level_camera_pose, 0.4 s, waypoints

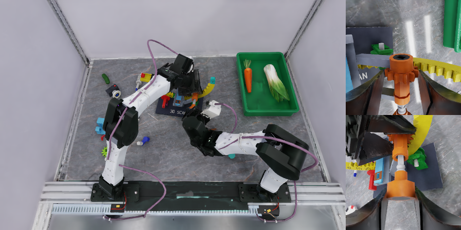R 51 820 468, 5 24 97, 84 52 -17, 36. L 68 816 564, 49 77 41, 87 -47 -16, 51. Camera 948, -4 88 48, 100 4 0
R513705367505524597584552483036 L517704391549577541587453484051

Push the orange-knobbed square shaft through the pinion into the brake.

R513705367505523597584552483028 L515701391549576542586452485051
